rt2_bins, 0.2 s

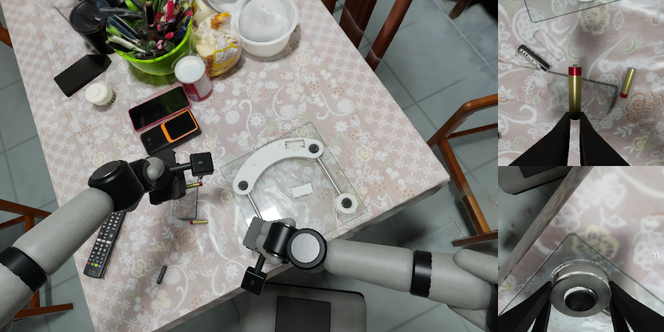R 305 110 19, 2 -1 -100, 29 96 0, 48. L 403 320 97, 4 -15 -99, -95 -31 1, 8. Camera 240 70 809, 29 14 -95, 11 -99 -11

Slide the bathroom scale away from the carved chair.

0 123 130 127 128 128 128 243 128 128 128 128 128 128 249
